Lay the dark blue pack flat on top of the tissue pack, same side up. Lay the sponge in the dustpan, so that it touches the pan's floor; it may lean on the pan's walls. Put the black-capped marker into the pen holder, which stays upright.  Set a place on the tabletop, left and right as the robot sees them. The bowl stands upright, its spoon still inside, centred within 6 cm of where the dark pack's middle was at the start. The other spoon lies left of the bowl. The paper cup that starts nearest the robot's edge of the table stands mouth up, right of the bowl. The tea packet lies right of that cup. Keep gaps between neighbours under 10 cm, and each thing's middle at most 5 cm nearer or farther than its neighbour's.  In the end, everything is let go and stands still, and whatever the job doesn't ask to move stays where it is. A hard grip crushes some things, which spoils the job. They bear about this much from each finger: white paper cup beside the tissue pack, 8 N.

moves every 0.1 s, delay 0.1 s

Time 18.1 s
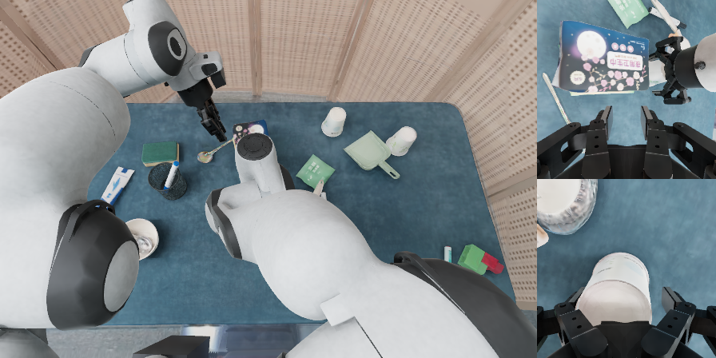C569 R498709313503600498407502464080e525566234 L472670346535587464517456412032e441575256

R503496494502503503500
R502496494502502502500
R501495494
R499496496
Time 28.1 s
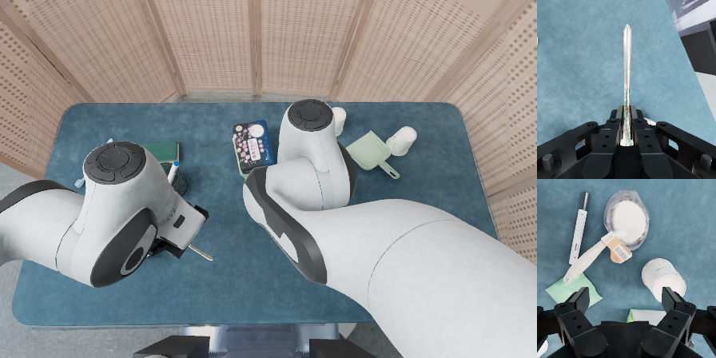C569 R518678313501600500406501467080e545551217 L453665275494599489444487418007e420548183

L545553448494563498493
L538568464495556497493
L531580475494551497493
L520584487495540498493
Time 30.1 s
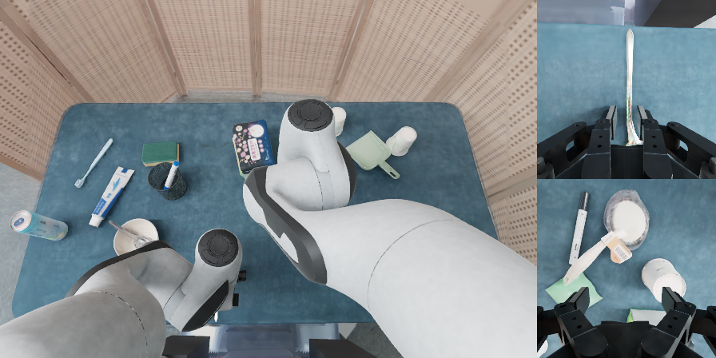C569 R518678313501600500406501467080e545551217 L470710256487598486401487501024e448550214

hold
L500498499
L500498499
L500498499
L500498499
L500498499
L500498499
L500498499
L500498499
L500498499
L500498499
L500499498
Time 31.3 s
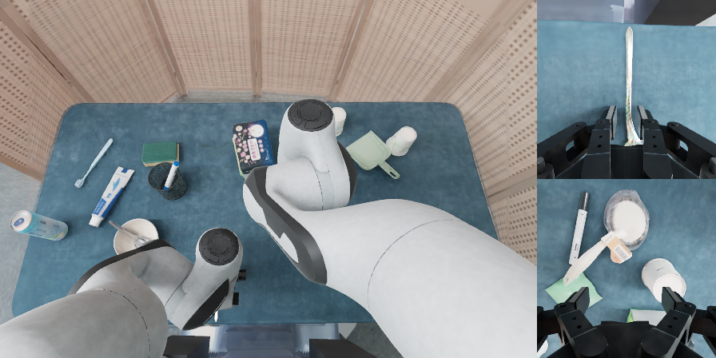C569 R518678313501600500406501467080e545551217 L470710256487598486401487501024e448550215

L499499498
L499499498
L499500498
L499500498
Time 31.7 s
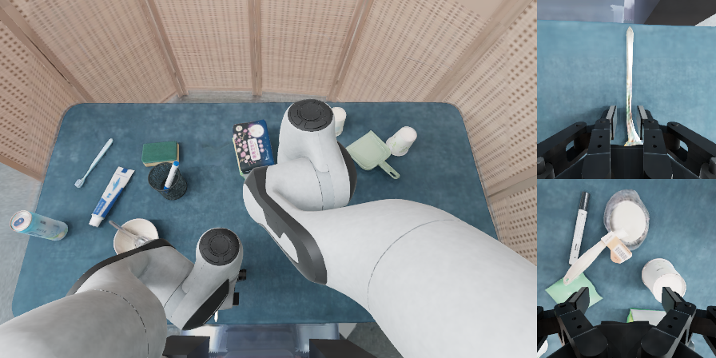C569 R518678313501600500406501467080e545551217 L470710256486598486401487501024e448550215

hold
hold
L501488501
L503476503
L500456508501497499500
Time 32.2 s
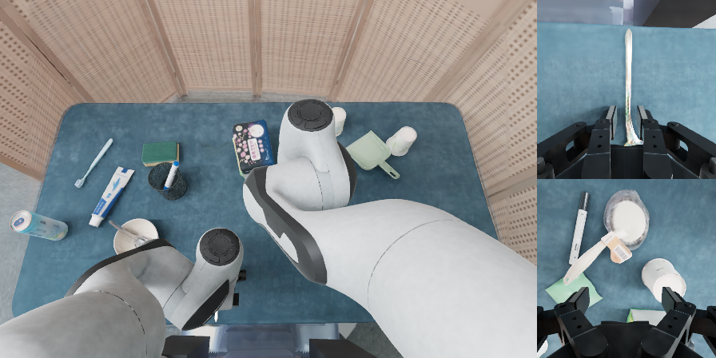C569 R518678313501600500406501467080e545551217 L470709256486598486401486501024e446549213

L497440514503493498500
L477430523505485498500
L459426529507478497500
L442429532509471496500
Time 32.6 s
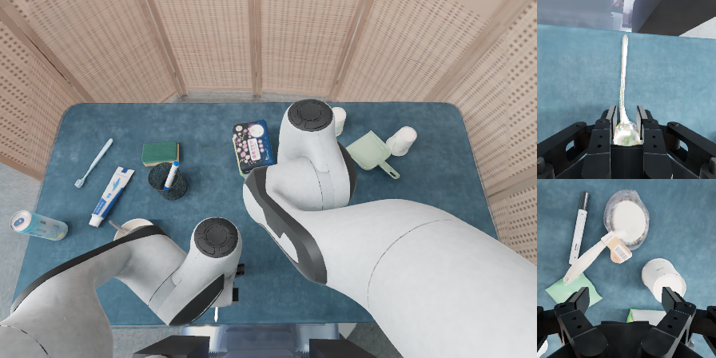C569 R518678313501600500406501467080e545551217 L468694259485598486401484493024e433547202

L433433532510467496500
R491506497503492495500 L430436530510464496500
R482511494506483490500 L431439528510462496500
R472518490510467477505 L433440529509462496500
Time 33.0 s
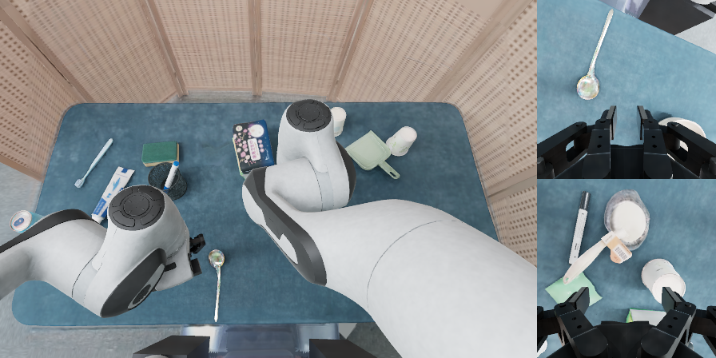C569 R518678312503600501407503464080e545551217 L449675269492599491409489460024e416549182

R464523489514455468505 L433440530508463496500
R460527490512447459500 L433445532507468496500
R458529492509444454500 L432449533505472497500
R462529494502446447500 L446475527503480498500
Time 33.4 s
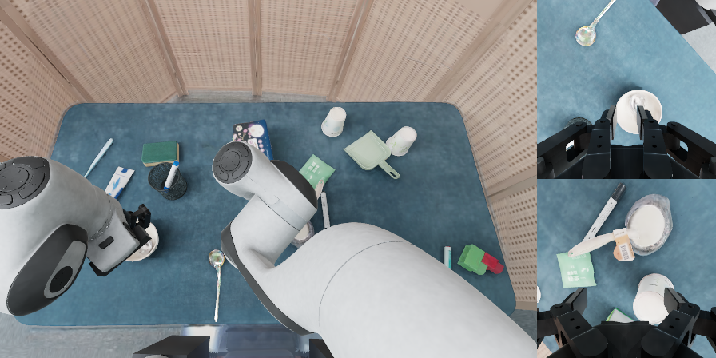C569 R509682307531593519438535430085e538552216 L428658277498600498430498429024e413553168

R466527499498449442500 L461500521501486499500
R465525505493454437500 L479512513499492500500
R462526507488457434500 L490514511499496501500
R460531508484464433500 L495510512
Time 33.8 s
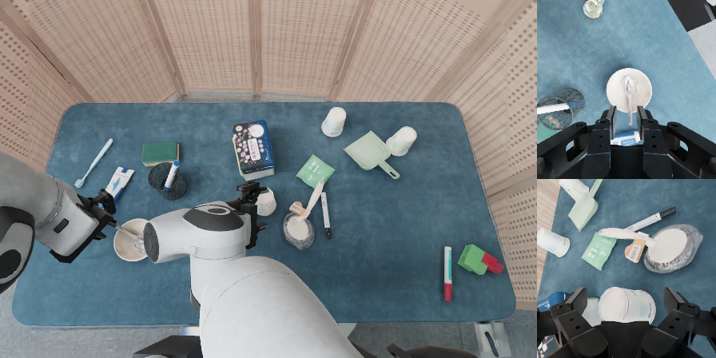C569 R501686301563566541505549413085e520560216 L417654281501600500441501419024e414553167

R459537508482471433500 L496506512
R471543513484479443500 L496504511
R483547519486486453500 L497502511
R493539520491492469500 L497502509
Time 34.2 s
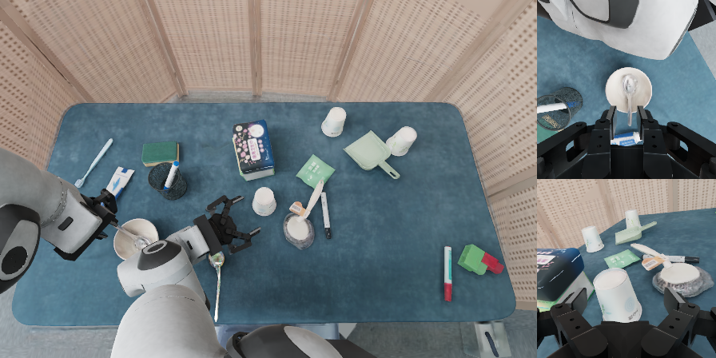C569 R492692300579529554552517416085e498578216 L417655282501600500442500418024e414552169

R497527519494496482500 L497502507
R496516515496498491500 L498501504
R494508511496498496500
R494506509497498497500
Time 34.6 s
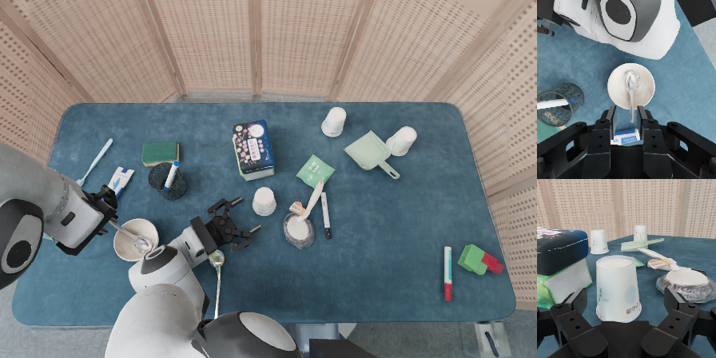C569 R492699302581516556557503418085e490591218 L416656284500600500443500418024e415551171

R495507507497498498500
R498509505498499498500 L501499498
R499510503 L501499498
R500509501 L502499498
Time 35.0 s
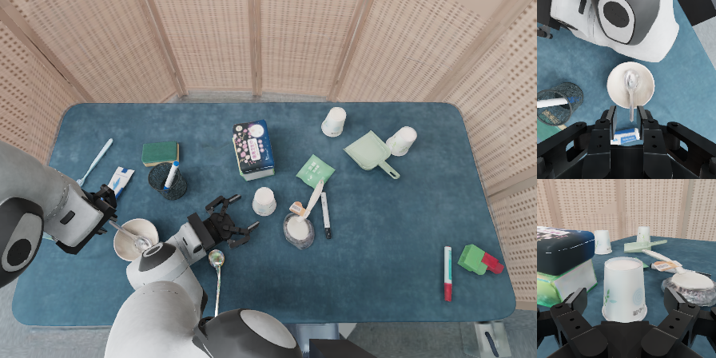C569 R491698304581516557557501418085e490592219 L415656284499600500443500418024e415551172

R499507500 L502499499
R499503499 L502499499
L502499498
R499497499 L502499498
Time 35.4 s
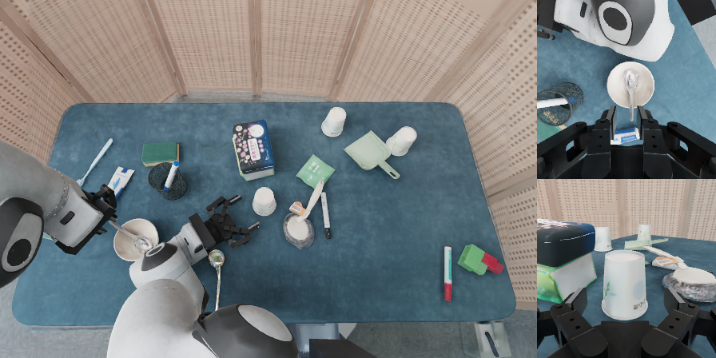C569 R491701305581515557558499418085e489594219 L415656284499600500442500418024e416551172

R500496499 L502499498
R501497499 L502499498
R501498499 L502500498
R501498499 L502500498
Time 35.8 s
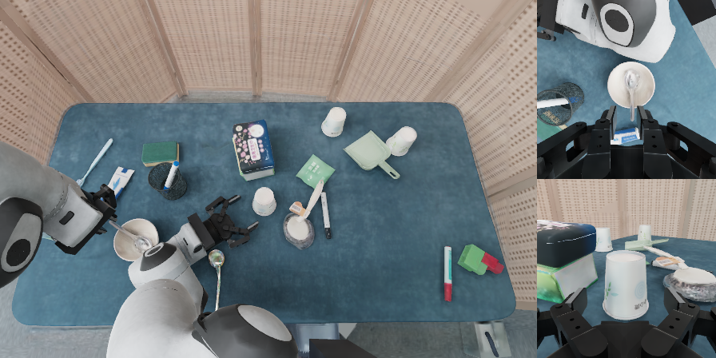C569 R490701305581515557558500418085e489594219 L416656284500600500442500418024e416551171

R501498499 L501501498
R501498499 L501501498
R501498499 L501501498
R501498499 L500501498
R501499499
R502499499
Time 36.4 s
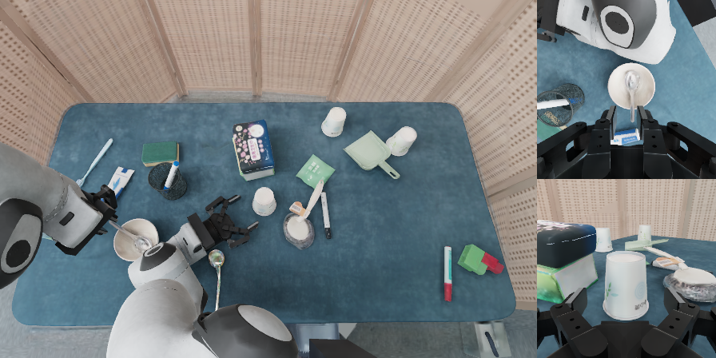C569 R490700305581515557558500418085e489594219 L416656284500600500442500418024e415551171

R502499499
R502500498
R502500498
R502500498
R502500499
hold
R508503506
R515506513
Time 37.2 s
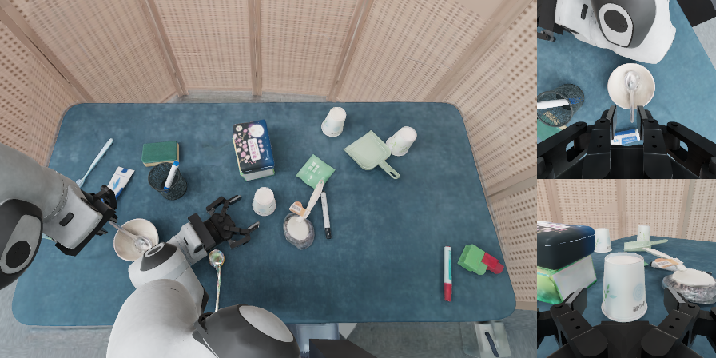C569 R491700304581515557558500418085e490593220 L416656284500600500442500418024e415551171

R524509521
R530512527
R531514529
R530515527
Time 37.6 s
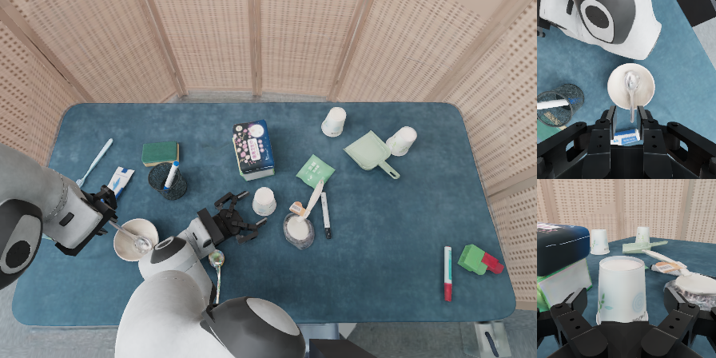C569 R498701309582514556557499418085e491593222 L416656283500600500442500418024e415551171

R524514523
R519514520
R510511514
R503510510
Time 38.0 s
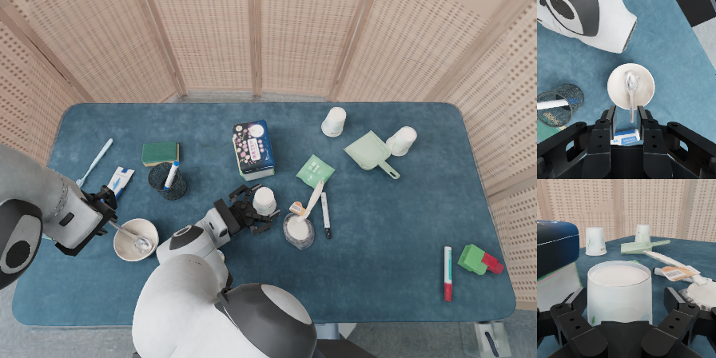C569 R507703314582515555556499417085e493593226 L416656283500600500442500418024e415551171

R498509507
R496508507500497501500
R496508507
R496508506
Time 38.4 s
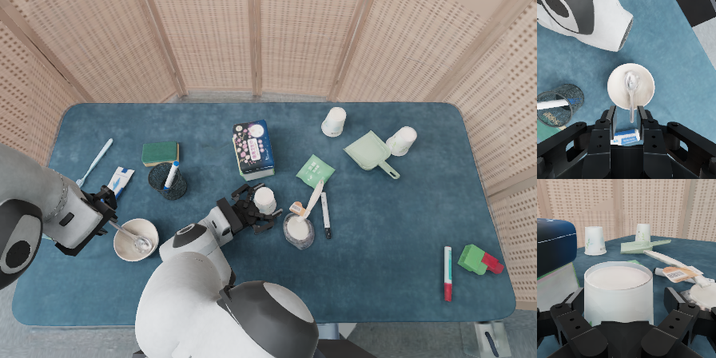C569 R507703315582515555556499417085e493593227 L416656283500600500442500418024e415551171

R498506505
R499505504
R499503503501499499474
R498501502501500499474
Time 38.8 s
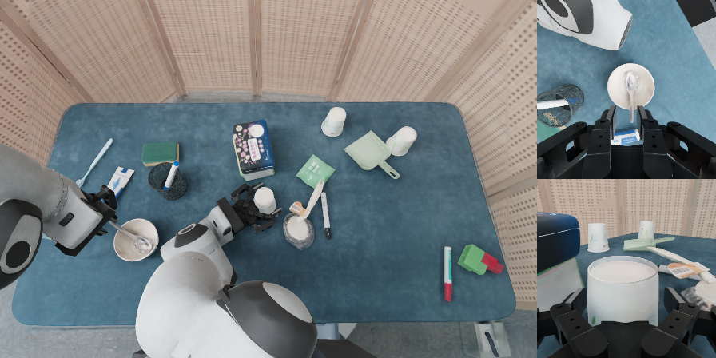C569 R507705316581516557558499418083e493594227 L416656283500600500442500418024e415551171

R497500502501500500477
R497499502500500500486
R498499502500500500495
hold
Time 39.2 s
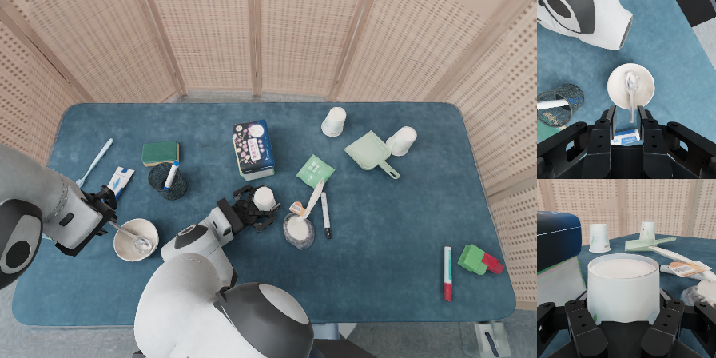C569 R507705316580515557558500419059e492594226 L416656283500600500442500418024e415551171

hold
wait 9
R500489499
R500478499
R505463488486502496500
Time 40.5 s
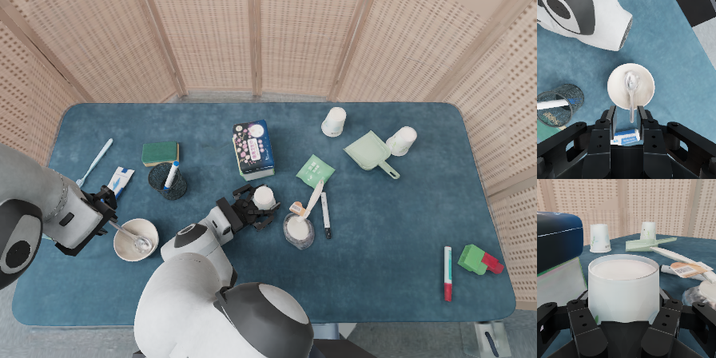C569 R507705317580515558558500419059e493594226 L416656283500600500442500418024e415551171

R510449476474504492500
R520452455455505488500
R528461436442507486500
R532474427432506486500
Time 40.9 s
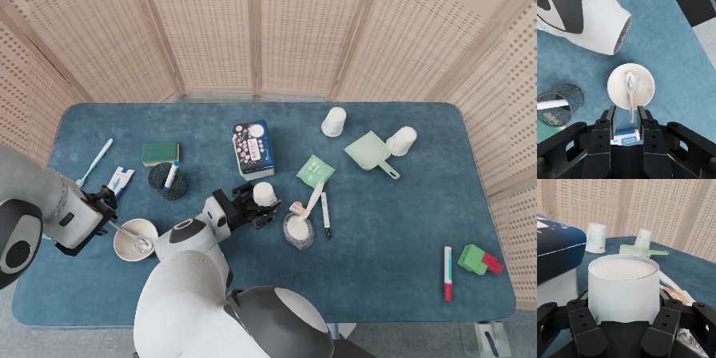C569 R508696313584521551555471421059e497586225 L416656283500600500442500418024e415551171

R534482425428504487500
R532486429426502490500
R531488433425501492500
R529488436425500495500
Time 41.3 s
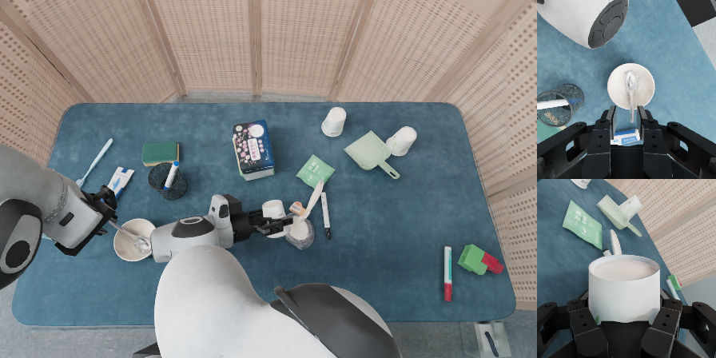C569 R516693295590536525543419461059e507574226 L416656284500600500442500418024e415551171

R528488438425499497500
R526488438425498501500
R526487437425498503500
R526487434425499507500
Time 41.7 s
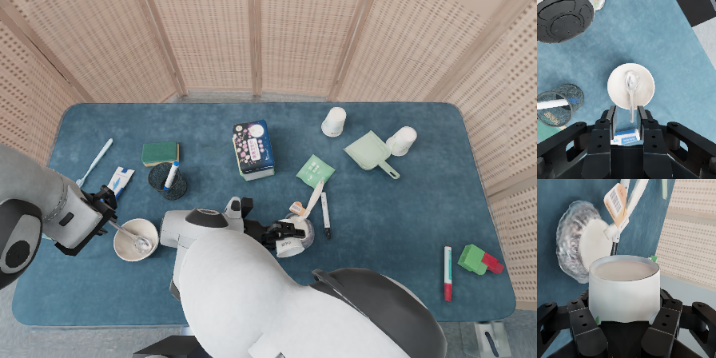C569 R524692279591540496540413530059e514571230 L416656283500600500442500418024e415551171

R527486432426500510500
R529490430430501512500
R532493429434502513500
R530500440449502511500
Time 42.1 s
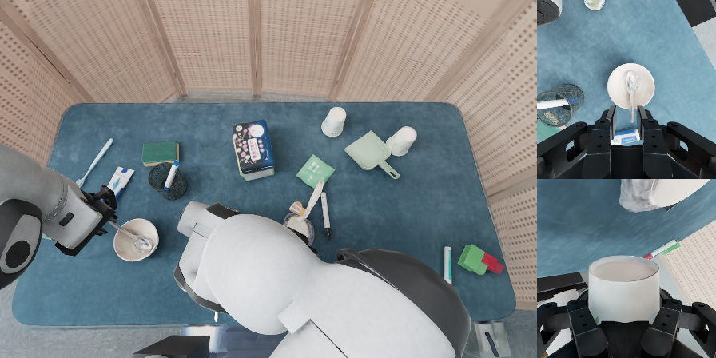C569 R531691262588534467545461580059e519570235 L416656283500600500442500418024e415551171

R528507451463502509500
R518506467478501505500
R508503479488501503500
R501500486495501502500
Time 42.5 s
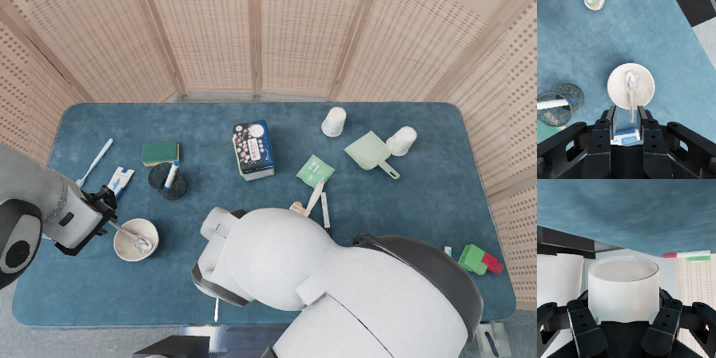C569 R540693251585526455547496588059e522571238 L416656283500600500442500418024e415551171

R497498490498501502500
R497497491
R497497491
R499497492
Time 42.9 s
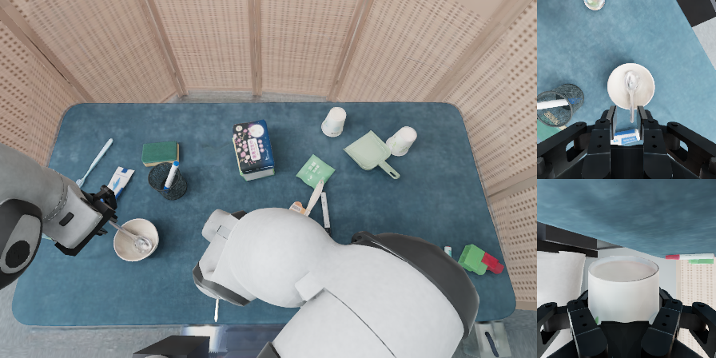C569 R540694249585525454548500588059e522572239 L416656283500600500442500418024e415551171

R500497494
R502496497
R502497498
R501497500
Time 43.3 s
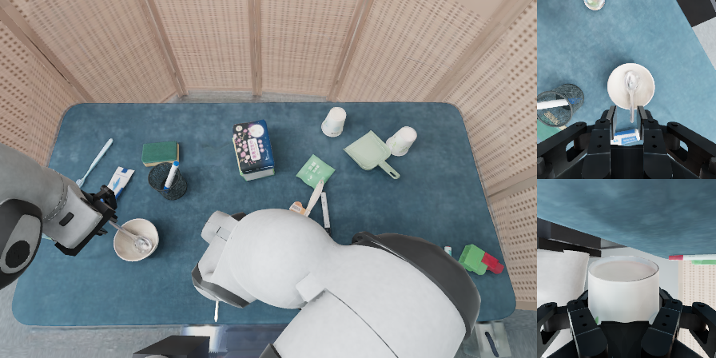C569 R539694248585525453548501588059e523572239 L416656283500600500442500418024e415551171

hold
hold
hold
R500502500
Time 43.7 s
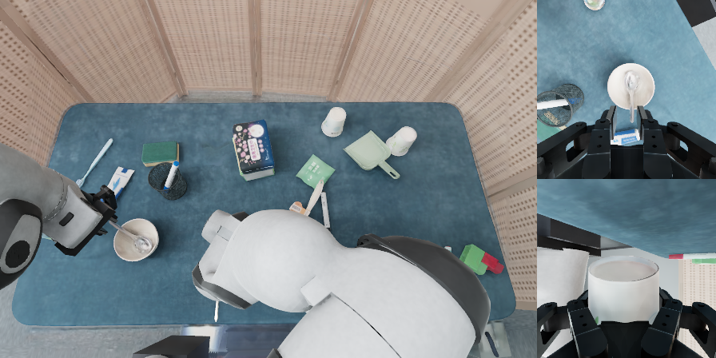C569 R540692248585526453548500588059e524570238 L416656283500600500442500418024e415551171

R500502500
hold
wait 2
R500510500
R500518500
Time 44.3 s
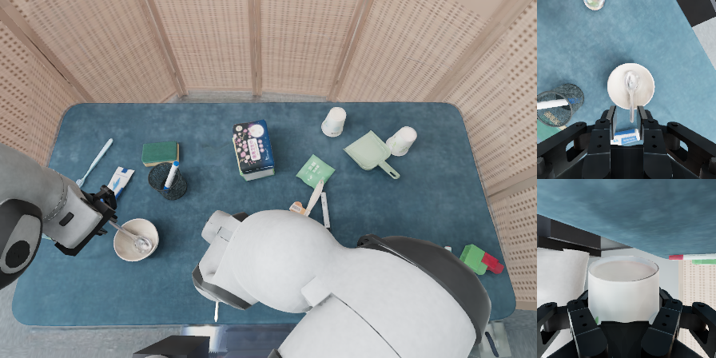C569 R540693248584526453548500588059e523571238 L416656283500600500442500418024e415551171

R500523499
R501525499
R501520500
R501514502
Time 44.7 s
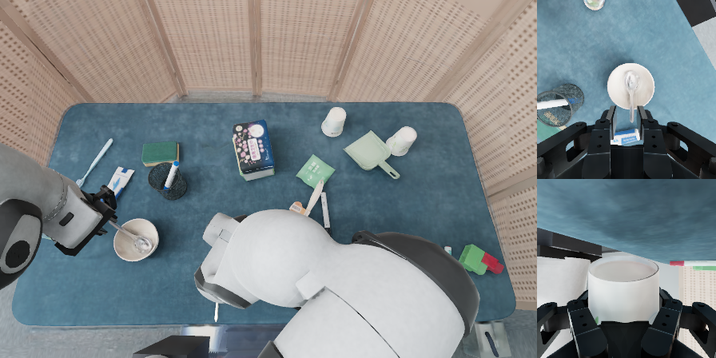C569 R539697247584528453548501588059e523572240 L416656283500600500442500418024e415551171

R500509505
R499505507
R499504507
R500502506
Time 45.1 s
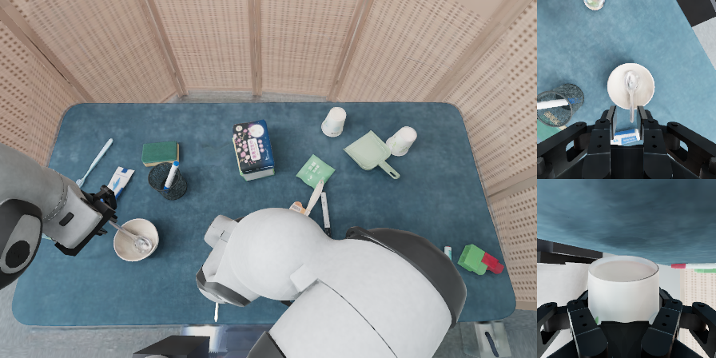C569 R539700246584527453549501587059e522574241 L416656283500600500442500418024e415551171

R501501504500499498526
R502499502499499498526
R502498501499499499523
R502496500499499499515
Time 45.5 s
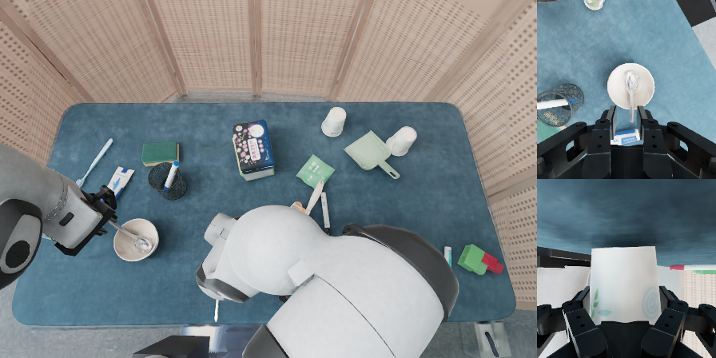C569 R539701248584527453549500587074e521576242 L416656283500600500442500418024e415551171

R501496500500499499506
R501496500
R500497500
R500497500
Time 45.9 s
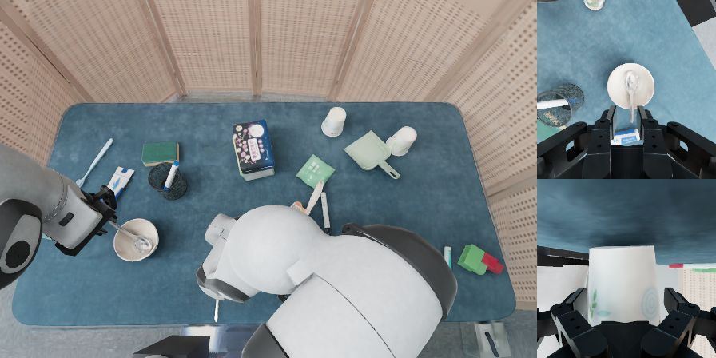C569 R540701248585526453548500588085e521576242 L416656283500600500442500418024e415551171

R499498499
R499498499
hold
hold
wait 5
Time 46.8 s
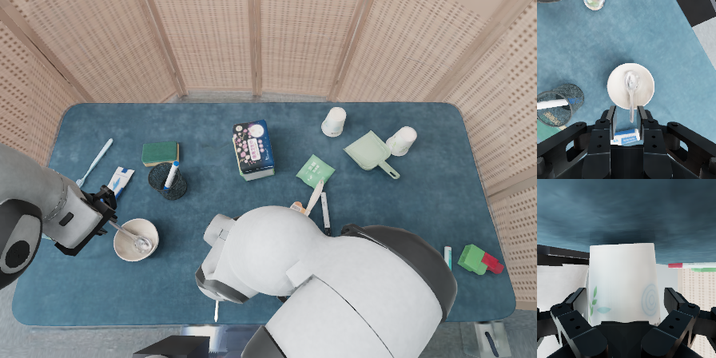C569 R539700248585526454548500588085e521576242 L416656283500600500442500418024e415551171

hold
R501500498
R501500498
R501500498
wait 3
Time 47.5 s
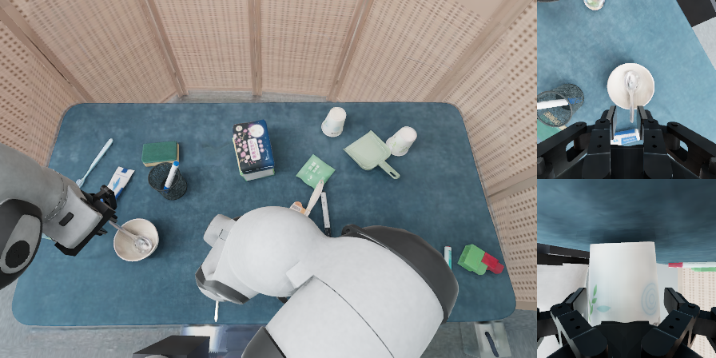C569 R540700248585526454548500588085e521575242 L416656283500600500442500418024e415551171

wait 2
R494499503
R489497506
R482495510
R476493513
R472492516
R470492516
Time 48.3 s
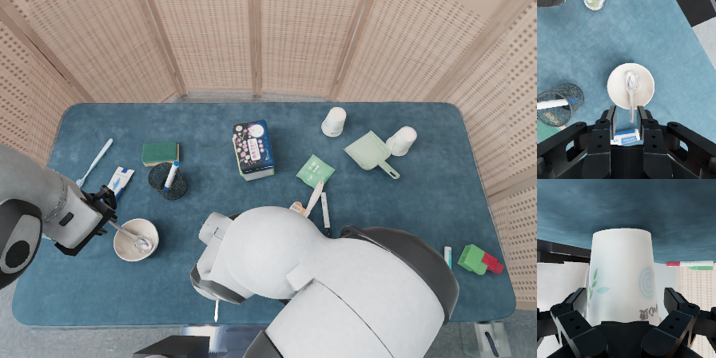C569 R536698250585527455547499588085e521575241 L416656283500600500442500418024e415551171

R469493515
R469494514497502500500
R470492515499503500500
R470490516500503500500
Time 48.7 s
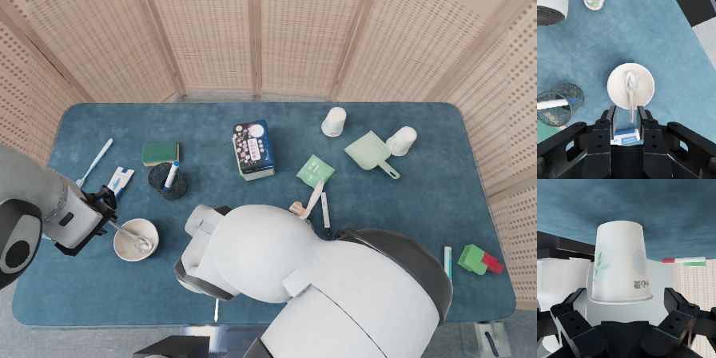C569 R529694254585528456547497588085e520575240 L416656283500600500442500418024e415551171

R487477522509506499500 L506512504499503501500
R503464528518508499500 L511523507498506502500
R531457530530513499500 L522545513496516506514
R554452531540517500500 L530564520494524510514
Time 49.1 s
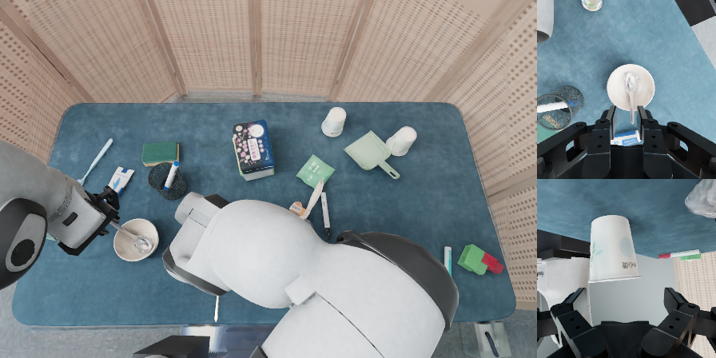C569 R525688260584532456550487586085e522572238 L417658284499600499439499420025e416550174

R572455528549523502500 L531579520491530511511
R582460524556527504500 L529586520489532512500
R584464519559533505500 L517578515490525510500
R582466516561537506500 L506566512493518508500
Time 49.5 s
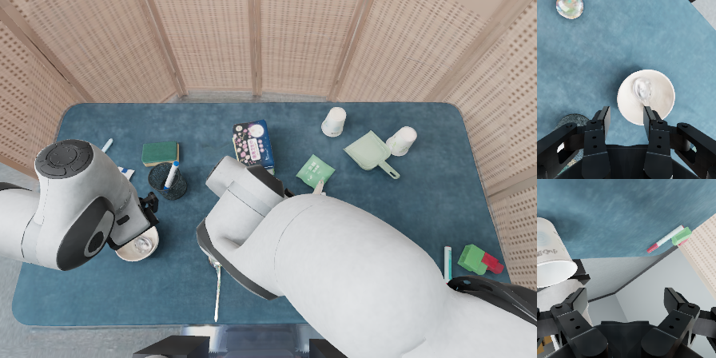C569 R544674271574551457566451556085e537557225 L426677287489599493421487441038e422547194

R579467515560543507500 L499542511496511505500
R576467516559547508500 L497523510499506503500
R575467518555552510500 L499509509
R574466520552555512500 L502502507
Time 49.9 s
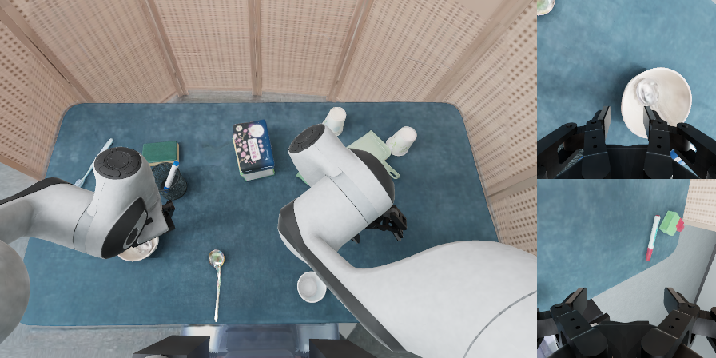C569 R568663277554577466579440488085e557547203 L426690289481598488415478451038e431548211

R574466521546557513500 L503500505
R573466522541558515500 L503501504
R570467524533557517500 L503501502
R570467527527554518500 L502502501
